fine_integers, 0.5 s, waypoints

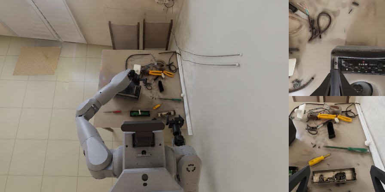R 297 -247 247, 92 1 -40, 1 -100 0, 89. L 613 36 190, 1 -26 -97, -97 22 -7, 12. Camera 72 9 1413, 33 -2 -95, -2 -100 1
29694,-24729,24653,-26272,-192,-17155,8910,61339,3604,19034,18491,-23238,3216,1157

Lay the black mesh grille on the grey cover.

29696,-24720,24642,-26230,-178,-17216,8911,61469,3829,18134,18515,-23256,3245,0
